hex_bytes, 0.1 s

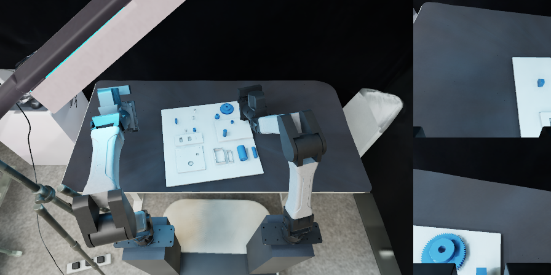R 157 878 715, -22 49 85, 97 0 25, 9. L -272 725 518, -10 70 70, 99 -1 15, 35. Camera 917, 0 84 55, 100 0 0

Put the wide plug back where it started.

7F37FF805800800800FFF8008008008008008008A3
